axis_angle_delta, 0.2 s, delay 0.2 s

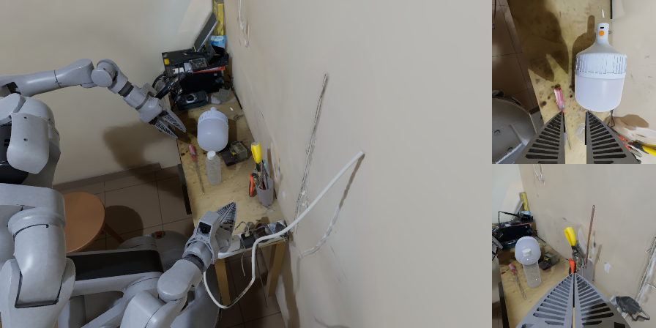R 420 -86 215, 65 66 -37, 71 -70 0, 0. L 362 365 121, 55 -34 -76, 74 -22 64, 35. Camera 267 -576 1100, 23 56 -80, 93 -38 0

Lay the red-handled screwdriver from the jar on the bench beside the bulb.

done
